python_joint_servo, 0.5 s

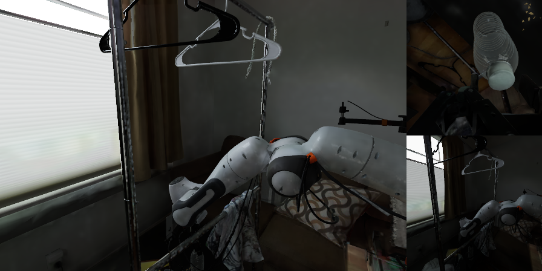R joints 12 72 -12 -64 4 124 137, 689 -1 193, -18 -18 -97, 71 -70 0, 50. Camera 210 611 861, 58 -79 -19, -81 -59 0
arm.servo_j([0.201, 1.252, -0.218, -1.124, 0.065, 2.157, 2.400])
arm.gripper.move(0.050)

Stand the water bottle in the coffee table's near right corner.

arm.servo_j([0.193, 1.261, -0.209, -1.114, 0.076, 2.180, 2.398])
arm.gripper.move(0.002)
